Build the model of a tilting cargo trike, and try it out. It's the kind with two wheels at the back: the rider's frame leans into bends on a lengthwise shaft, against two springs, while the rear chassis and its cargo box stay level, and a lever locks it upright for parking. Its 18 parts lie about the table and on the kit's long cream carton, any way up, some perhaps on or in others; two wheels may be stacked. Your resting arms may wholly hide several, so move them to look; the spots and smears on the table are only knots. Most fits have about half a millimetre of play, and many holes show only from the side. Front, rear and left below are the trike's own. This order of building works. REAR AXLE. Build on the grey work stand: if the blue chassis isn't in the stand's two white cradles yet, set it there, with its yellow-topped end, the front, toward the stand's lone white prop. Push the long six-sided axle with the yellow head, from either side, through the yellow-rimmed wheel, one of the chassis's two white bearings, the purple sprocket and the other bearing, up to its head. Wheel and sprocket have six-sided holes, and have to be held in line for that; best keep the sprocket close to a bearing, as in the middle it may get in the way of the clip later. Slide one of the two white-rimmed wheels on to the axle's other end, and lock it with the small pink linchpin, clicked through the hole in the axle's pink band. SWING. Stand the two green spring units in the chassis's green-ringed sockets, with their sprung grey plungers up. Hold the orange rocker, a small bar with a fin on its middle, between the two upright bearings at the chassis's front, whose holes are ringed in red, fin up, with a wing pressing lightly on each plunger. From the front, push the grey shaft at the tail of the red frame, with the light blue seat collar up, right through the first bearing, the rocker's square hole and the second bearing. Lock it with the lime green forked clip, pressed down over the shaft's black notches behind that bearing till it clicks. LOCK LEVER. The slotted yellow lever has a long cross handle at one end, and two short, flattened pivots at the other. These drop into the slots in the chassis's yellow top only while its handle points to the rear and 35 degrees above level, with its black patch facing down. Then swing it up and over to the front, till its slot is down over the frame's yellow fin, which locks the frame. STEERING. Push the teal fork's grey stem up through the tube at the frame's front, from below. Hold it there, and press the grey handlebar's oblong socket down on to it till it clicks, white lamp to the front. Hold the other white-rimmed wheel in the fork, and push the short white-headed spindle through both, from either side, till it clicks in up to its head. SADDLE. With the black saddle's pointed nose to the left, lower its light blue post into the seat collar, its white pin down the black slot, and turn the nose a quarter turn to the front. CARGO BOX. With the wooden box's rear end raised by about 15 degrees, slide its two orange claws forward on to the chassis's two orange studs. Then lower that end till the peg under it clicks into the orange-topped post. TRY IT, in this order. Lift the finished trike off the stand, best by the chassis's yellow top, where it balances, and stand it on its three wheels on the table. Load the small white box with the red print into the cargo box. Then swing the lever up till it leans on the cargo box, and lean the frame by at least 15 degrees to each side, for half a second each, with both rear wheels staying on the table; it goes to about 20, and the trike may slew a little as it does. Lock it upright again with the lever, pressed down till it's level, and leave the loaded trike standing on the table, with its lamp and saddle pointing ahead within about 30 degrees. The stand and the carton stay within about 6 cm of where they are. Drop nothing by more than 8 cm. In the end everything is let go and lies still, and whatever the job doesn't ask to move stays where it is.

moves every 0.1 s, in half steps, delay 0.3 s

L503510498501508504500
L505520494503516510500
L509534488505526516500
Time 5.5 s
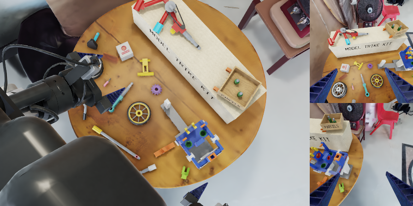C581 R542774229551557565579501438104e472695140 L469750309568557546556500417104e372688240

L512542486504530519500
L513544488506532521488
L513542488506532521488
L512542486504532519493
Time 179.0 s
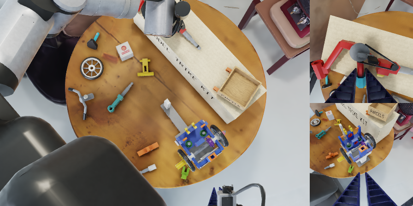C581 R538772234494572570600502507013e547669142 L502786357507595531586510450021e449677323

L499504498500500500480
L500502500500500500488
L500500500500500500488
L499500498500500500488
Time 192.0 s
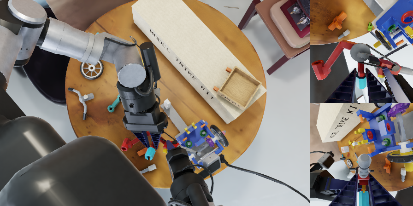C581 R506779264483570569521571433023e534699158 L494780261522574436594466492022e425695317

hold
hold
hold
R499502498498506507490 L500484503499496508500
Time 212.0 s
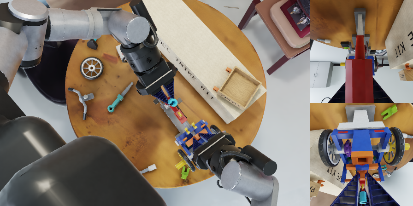C581 R526786268472589537420500440019e532706178 L508786293540575447580500560013e429696316

R511468492 L506498491
R508474494 L507498492
R505478496 L507498492
R505480496 L505498494
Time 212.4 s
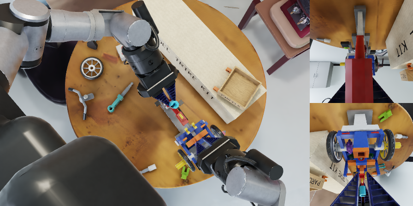C581 R529780265473589537420500441019e534705175 L509786292540575447580500560013e429696316

R504486499 L504498495
R502492503 L507498492
R500496503 L509498488
R500496503 L509498488
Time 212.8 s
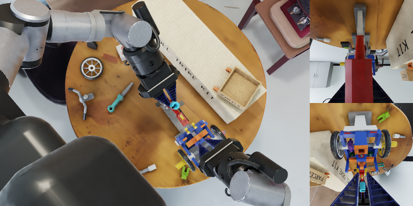C581 R530778264473589537420500441019e535704173 L509786292540575447580500560013e429696316

R500496503 L509498488
R501496504 L510498487
R501496504 L509498488
L507498492
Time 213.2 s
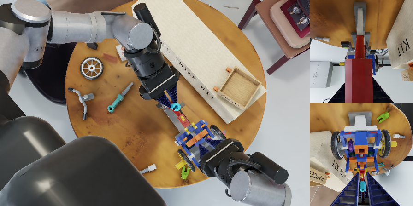C581 R530778264473589537420500441019e535704173 L510786290540575447580500560013e430696316

L504498495
L504498495
L504498495
L504498495
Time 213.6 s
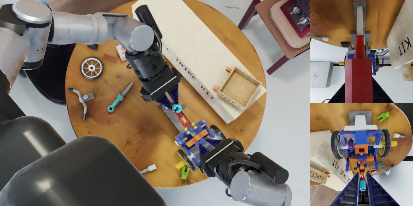C581 R530777264472589537420500441019e535704173 L511786289540575447580500560013e430696315

L503498498
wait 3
R498500494501492494500
R496500491500484487500
R494504482501476482500
R492502479503470478500
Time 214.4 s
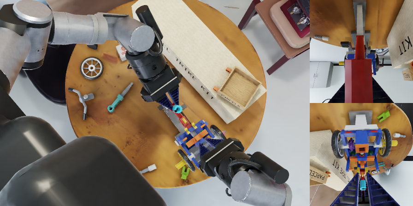C581 R530777264473589538421502439019e535704172 L511786289540575447580500560013e430696315

R492504476502468476500
R489504476503468478500
R491504474503468478500
R491504474502470476500
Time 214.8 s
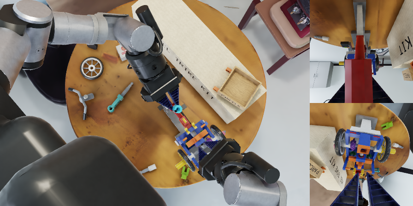C581 R529777261480592535436514425019e536702170 L511786289540575447580500560013e430696315

R490502477502470476510
R488502477503468478510
R489506476503468478505
R489506476503468478500
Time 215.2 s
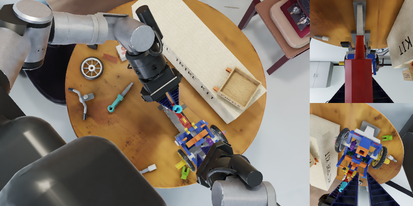C581 R528777257487593534455525414021e537701168 L511786289540575447580500560013e430696315

R489508476503470478500
R489510476503470478500e490500480
R486514475502468476500
R488514477502470476500
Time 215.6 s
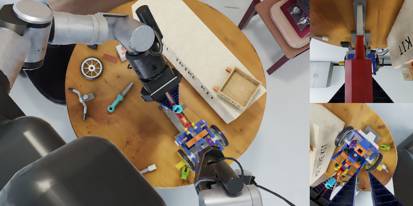C581 R526777253497594535484534407028e538699164 L511785289540575447580500560013e430696315

R486518475502470479500
R488520474502468479500
R488524474503468478500
R488528474503470478500
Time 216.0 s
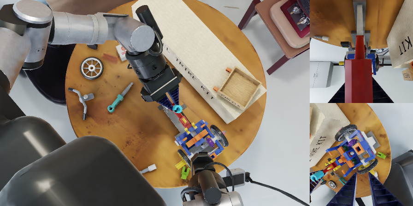C581 R525780249505592538511537408028e536699160 L511785289540575447580500560013e430696315

R487534472502470479500
R488536474500470477500
R491542472500470477500
R487544472502470479500
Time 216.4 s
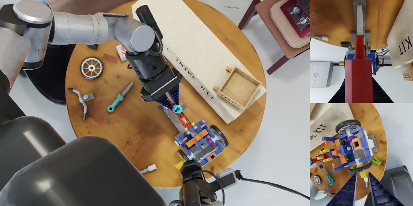C581 R523785246511590543538536415028e534698157 L511785289540575447580500560013e430696315

R488546471502470476500e469508478
R487548472500470477500e466510481
R486548471502470479500
R488546471503470478500
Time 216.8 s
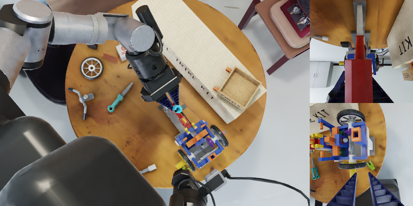C581 R522792242517585549563529428028e530699154 L511785289540575447580500560013e430696315

R488550467500470477500
R488548471500470477500
R490546473502472479500
R489542476500476483500
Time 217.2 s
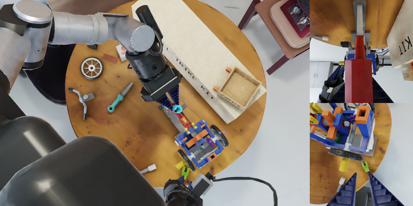C581 R520801238520581556581518444028e524701151 L511785289540575447580500560013e430696315

R493534478498482487500
R498526487500486490500
R498524491500490493500
R500522493500494493500
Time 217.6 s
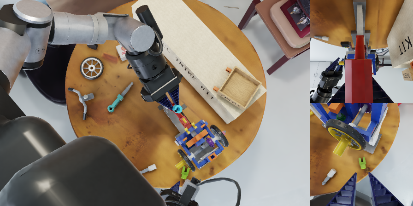C581 R518808235520577560592507461028e519703150 L511785289540575447580500560013e430696315

R499518496501494494500e478508501
R498516491499496496500
R501514492499496496500
R498514494499496496500
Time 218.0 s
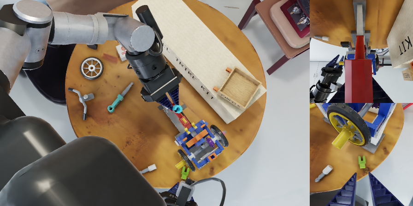C581 R517812234519575563594503467028e516705151 L511785289540575447580500560013e430696315

R501516494499496496500
R498512494
R501506492
R501504494
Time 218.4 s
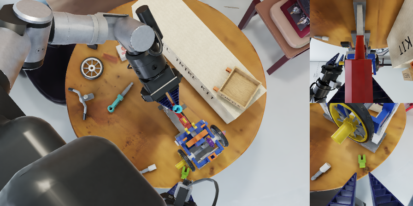C581 R517814234520575564595500470028e513706151 L511785289540575447580500560013e430696315

R499502496
R499502496
R499502496
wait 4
R504514509500498500495
R506524518500498500495
R510522523
R508518517
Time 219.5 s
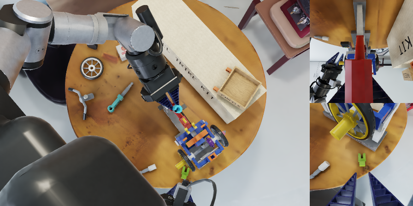C581 R517816233520575563595500470027e512707153 L511785289540575447580500560013e430696315

R507516512
R506510511
R504506509
R504506509
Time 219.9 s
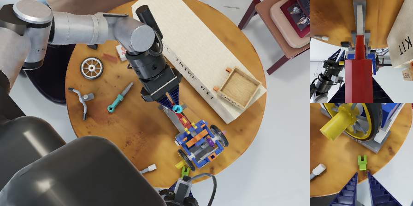C581 R518820237519575563596500471024e511709157 L511785289540575447580500560013e430696315

R503508510
R504508509
R503504508
R505504506
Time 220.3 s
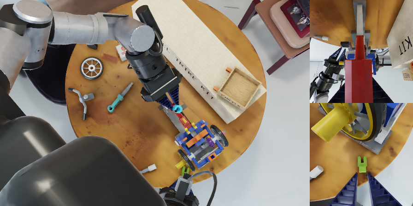C581 R519822238520575563596500471024e510710159 L511785289540575447580500560013e430696315

R502504509
R502502506498500501476
R501500504498500501476
R501498504502498499485
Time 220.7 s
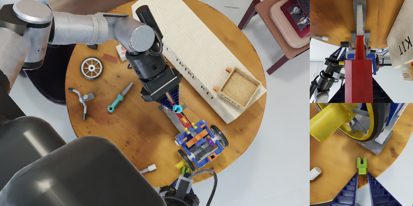C581 R519823239520575563596500471024e509711160 L511785289540575447580500560013e430696315

R500498503502498499485
R500500500500500500485
hold
hold
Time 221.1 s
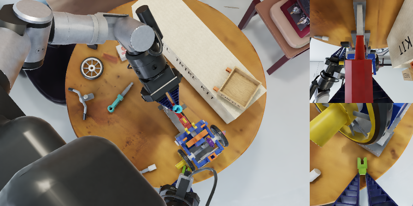C581 R519823239519575563596500471015e510711161 L511785289540575447580500560013e430696315

hold
hold
R500472497500502503490
R501446494502504506490
R500434487505510516490
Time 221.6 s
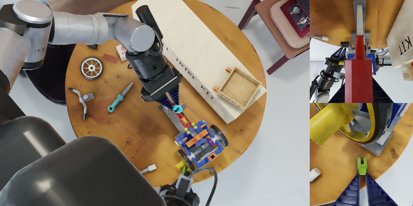C581 R520823239519575563596500471015e511710159 L511785289540575447580500560013e430696315

R500432477506520525490
R507436472506522528490
R503442470506522531490
R506446471504522529490
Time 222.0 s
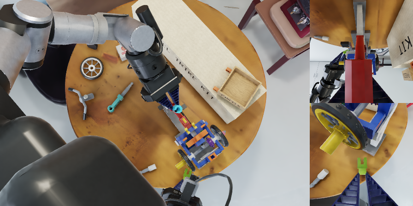C581 R521811236517576563592510462015e519704152 L511785289540575447580500560013e430696315

R506448471503522528490
R506448471503522528490
R507450470503524528490
R506450468502524529490
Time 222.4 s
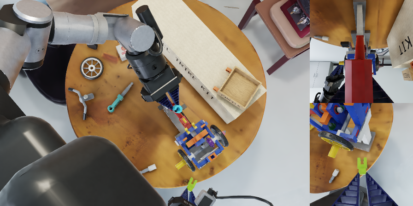C581 R522800229511577563580531448015e527694143 L511785289540575447580500560013e430696315

R506448468502522529490
R509448468502522529490
R509450468499524528490
R507452470499522528490
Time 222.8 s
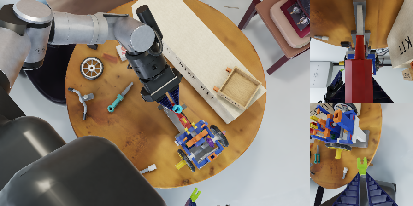C581 R524790222505578562562547437015e532683137 L511785289540575447580500560013e430696315

R505450474499522528490
R508456477498522527490
R506460485499522528490
R506468495497524530490
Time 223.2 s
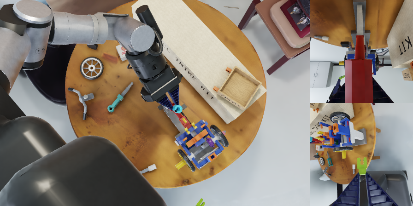C581 R525781217500579562542556428015e537672134 L511785289540575447580500560013e430696315

R508472504496522528490
R505478516496522528490
R505484524495522526490
R504490535495522526490
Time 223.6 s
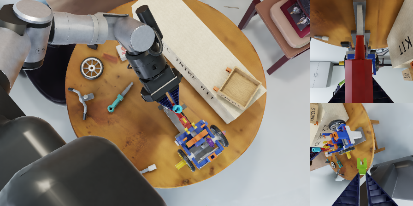C581 R526772214493579561512561422015e543662135 L511785289540575447580500560013e430696315

R506496541495522526490
R507502550493520528490
R507506555493520528490
R508506557492520526490
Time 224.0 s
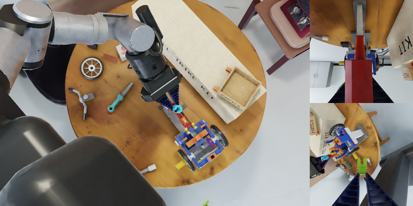C581 R527770220487580559489558420015e549659141 L511785289540575447580500560013e430696315

R507508555492522526490
R509506558491522524490
R508508557489522526490
R508506557489520526490
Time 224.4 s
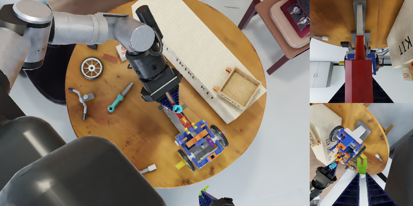C581 R528771233479579558462548421015e558661156 L511785289540575447580500560013e430696315

R509508556489520526490
R511508557488520524490
R511508554488520524490
R508506531494510512490
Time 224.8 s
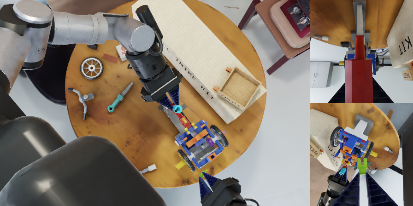C581 R528772244473578556442533425015e563661169 L511785289540575447580500560013e430696315

R509508526494508509490
R505506534492512516490
R506504538494512515490
R508504521496506505490
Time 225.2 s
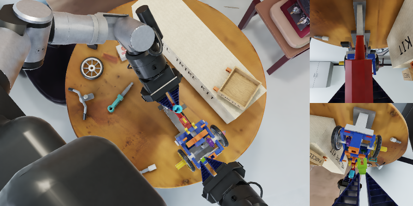C581 R529773253468578554430519431015e564661182 L511785289540575447580500560013e430696315

R505508516496504505490
R503510518496506508490
R505510516496506505490
R504510512498504504490
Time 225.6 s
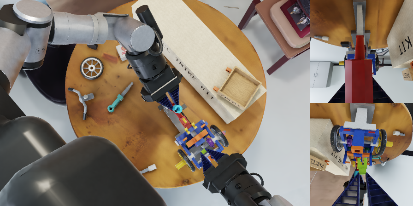C581 R530774258465577553424509436015e564663187 L511785289540575447580500560013e430696315

R503508510498502504490
R503508508498504504490
R503506508498504504490e498514497
R502506509498504504490
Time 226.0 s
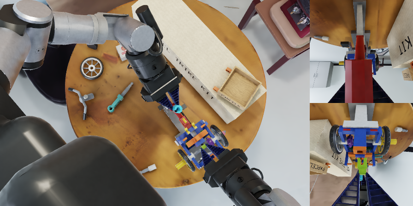C581 R530775261463577552421504438015e563665190 L511785289540575447580500560013e430696315

R503504510
R499504506
hold
hold
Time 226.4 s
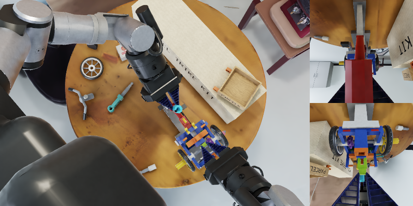C581 R530776263462577552420502440015e563667190 L511785289540575447580500560013e430696315

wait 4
R501510502498502501490
R503516500
R502514499
R498510501
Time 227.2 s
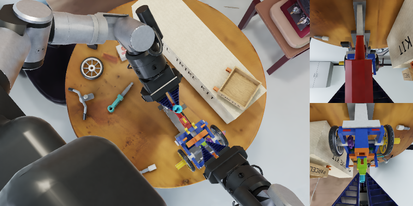C581 R530777263462577552420501441015e562668191 L511785289540575447580500560013e430696315

R496508505e496516491
R498504504e498514487
R502504503
R500508503
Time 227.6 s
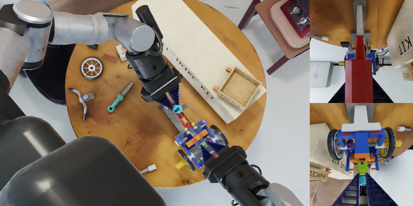C581 R530780263462577552419500441015e562670192 L511785289540575447580500560013e430696315

R498510501
R497510500
R498506501
hold
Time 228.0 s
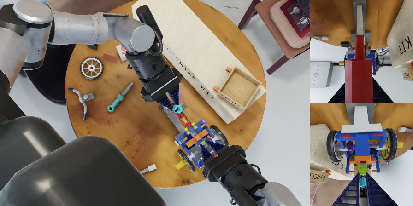C581 R530781264463577552419500441015e561672190 L511785289540575447580500560013e430696315

hold
hold
hold
hold
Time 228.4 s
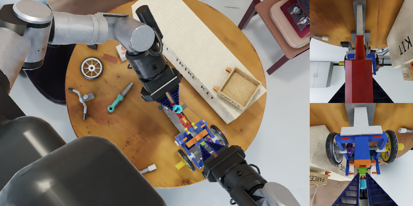C581 R530782264463577552419500441015e560673191 L511785289540575447580500560013e430696315

hold
R498498501500502500490
hold
R498502501
R500508500501500502490
R500508500
R500508500502502503490
R502508499e491522484
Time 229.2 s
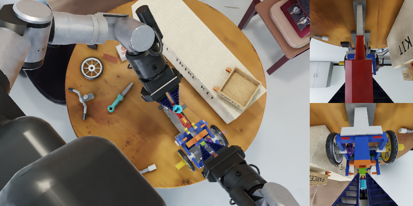C581 R530783264463577552419501441015e560674190 L511785289540575447580500560013e430696315

R502508499
hold
hold
hold
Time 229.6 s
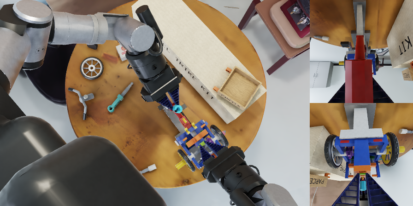C581 R530784264462575553419500442015e559677189 L511785289540575447580500560013e430696315

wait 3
R500502500500500500514 L499500498499500498514
R500502500500500500510 L499500498499500498510
R502502499500500500507 L498502501498500501507
R505502496 L495504506
R503502498 L496504508
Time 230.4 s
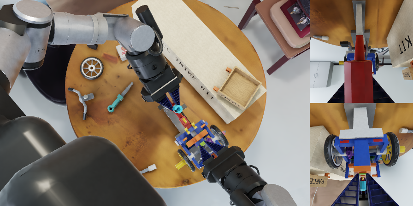C581 R530784264461575554419500441025e559677188 L512785288540574446580500560023e431696315

L496504505
R508490491 L491494512
R514480482 L489486516
R521462472 L482472523
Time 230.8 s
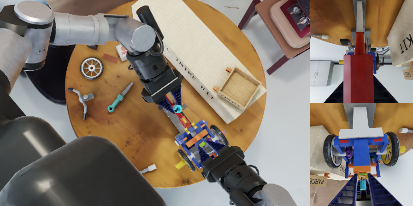C581 R530784264461575554419500442025e559677188 L512785288540574446580500559023e430696316

R522450463 L478462527
R513468478 L486476518
R498490494 L496492501
R493498500 L499500496
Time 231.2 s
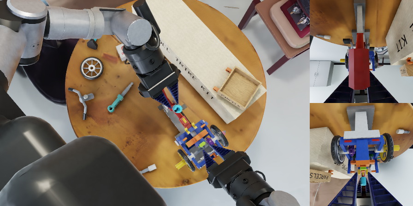C581 R535778258462575554419500442025e561673184 L508780294540574446580500560023e428694318

R496498501
R496498501
R496500501
hold
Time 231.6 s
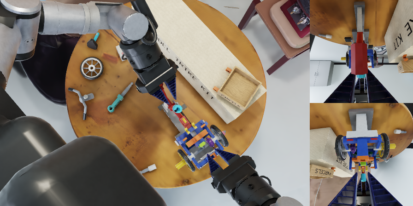C581 R535777257462575554419500442025e562670182 L508779294540574446580500560023e426692319

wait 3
R513496488 L501494514502492503500
R529492476 L502488529504484505500
R551490461 L501480547506478508500
R555488456 L501478554506472511500
R539494468 L502484536504482505500
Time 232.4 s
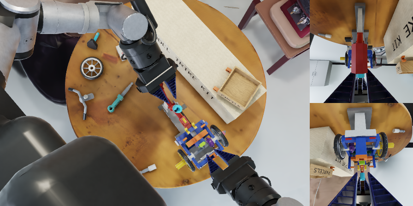C581 R537776255461575554419500441025e562669181 L508778297541576449577501564023e424691320

R537494470e498498474 L502486533504484505500
R546490461e497498470 L501484547504474509500
R544492472 L500486537505482506500
R517498492 L496494531505482506500
